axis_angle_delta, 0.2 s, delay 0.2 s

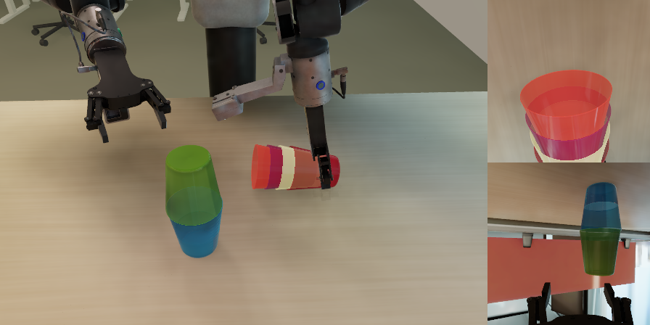R 507 -133 173, 85 38 -36, -40 92 0, 70. L 440 151 36, 1 21 -98, -100 4 0, 64. Camera 941 3 437, -79 2 -61, 3 100 -1

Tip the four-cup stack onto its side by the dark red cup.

right position: 0.0 0.0 0.0; rotation: 0.29 -0.93 -0.22 0.1; gripper: 7.0
left position: 0.0 -0.2 0.0; rotation: 0.63 0.41 -0.66 0.7; gripper: 4.3
